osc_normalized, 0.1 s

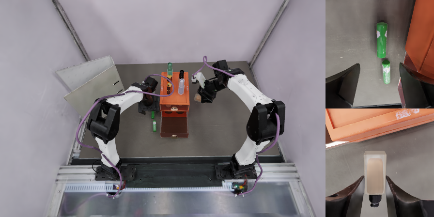R 362 -164 148, 18 55 -82, 95 -31 0, 32. L 331 128 62, 25 -7 -97, 0 -100 7, 65. Camera -155 30 924, 51 3 -86, -1 -100 -4

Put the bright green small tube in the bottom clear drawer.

[0.000, 0.000, 0.000, 0.000, 0.000, 0.000, 1.00, 0.000, 0.000, 0.000, -0.003, 0.004, 0.000, -0.52]
